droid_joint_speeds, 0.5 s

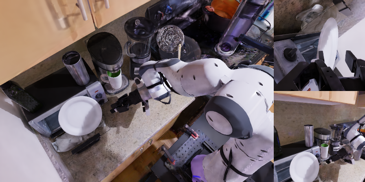R joints -9 13 5 -138 96 119 -111, 539 157 140, 39 85 -36, -61 53 59, 44. Camera 202 303 1006, 33 -32 -89, -70 -72 0

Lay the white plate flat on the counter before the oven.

[-0.07, 0.20, -0.02, 0.22, -0.18, -0.25, 0.08, 0.50]
